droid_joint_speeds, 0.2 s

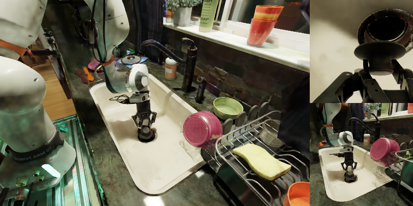R joints 38 41 -16 -133 -22 153 137, 390 78 -163, -15 -43 -89, 99 -7 -13, 41. Camera 180 -415 452, 37 69 -62, 88 -48 0

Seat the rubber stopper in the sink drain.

[0.16, 0.14, -0.03, 0.16, 0.10, -0.21, 0.25, 0.98]
